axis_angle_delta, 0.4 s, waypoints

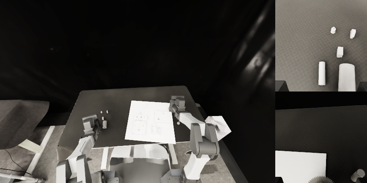R 498 -275 74, 84 -4 -54, -5 -100 -1, 30. L 334 344 51, 74 21 -64, 27 -96 0, 33. Camera -58 20 865, 70 0 -72, -2 -100 -2

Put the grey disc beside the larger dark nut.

right position: -3.1 -4.1 -0.2; rotation: -0.15 -0.49 -0.86 6.5; gripper: 0.0
left position: 0.0 0.0 0.0; rotation: -0.74 0.68 0.00 0.5; gripper: 3.3
